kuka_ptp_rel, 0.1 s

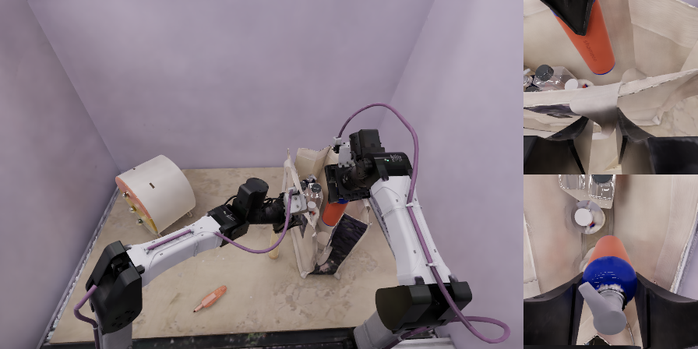R joints 1 92 109 -74 -2 -4, 353 -295 286, 54 4 -84, 9 -100 1, 54. L joints -50 111 93 -1 28 24, 320 -176 235, 17 -94 -30, -96 -10 -25, 24. Camera -86 -33 839, 70 -5 -71, -5 -100 2

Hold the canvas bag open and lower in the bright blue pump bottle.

R: PTP_REL {A1 0.12, A2 -0.53, A3 -3.64, A4 2.87, A5 0.01, A6 0.15}
R: GRIP(14.3)
L: PTP_REL {A1 -0.11, A2 0.02, A3 0.02, A4 0.01, A5 -0.10, A6 -0.04}
L: GRIP(20.8)
